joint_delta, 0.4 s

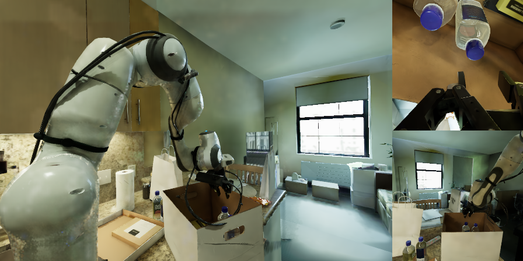R joints -17 19 14 -130 -23 172 19, 628 -1 249, 38 -1 -93, 1 100 -1, 47. Camera -80 -375 574, 80 60 0, 60 -80 -2

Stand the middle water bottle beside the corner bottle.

R485505515495510505475499
